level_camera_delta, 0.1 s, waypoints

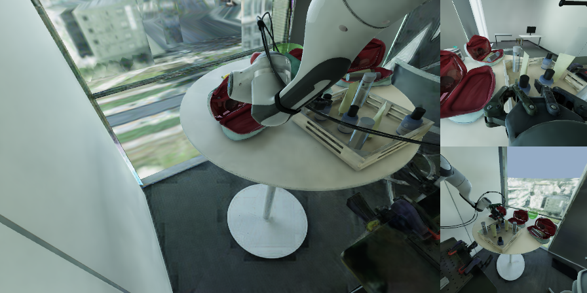R 319 410 619, 91 34 23, 25 -1 -97, 49. Camera 500, -5 70 71, 100 8 0

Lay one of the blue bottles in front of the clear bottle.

R511502505501496501499
